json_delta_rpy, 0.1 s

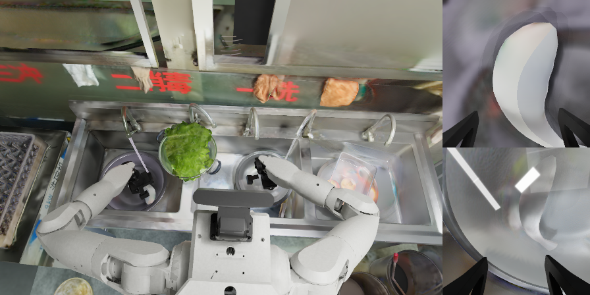R 447 -212 -96, -14 -28 -95, 97 12 -18, 56. L 426 436 -172, -8 -18 -98, -50 86 -12, 79. Camera -27 22 1310, 43 1 -90, 4 -100 0

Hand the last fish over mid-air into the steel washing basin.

{"left": {"position": {"x": -3.7, "y": 0.0, "z": -7.8}, "rotation": {"roll": 0.0, "pitch": 0.5, "yaw": -0.2}, "grip": 0.89}}
